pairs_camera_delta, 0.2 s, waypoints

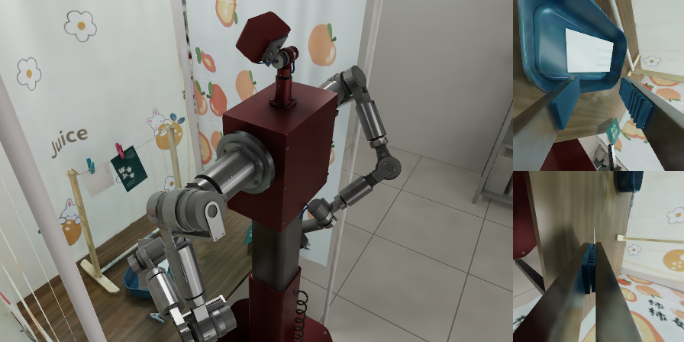R 21 248 1462, -73 28 63, -53 -81 -26, 1. L -337 306 1292, -8 21 97, -8 -98 21, 46. Camera 1142, 0 -82 -58

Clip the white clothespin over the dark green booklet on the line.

R: position x=+1 y=-4 z=-3 rotation rx=-0.3 ry=+0.3 rz=+0.1 grip=-1 | L: position x=+0 y=+0 z=+0 grip=+1
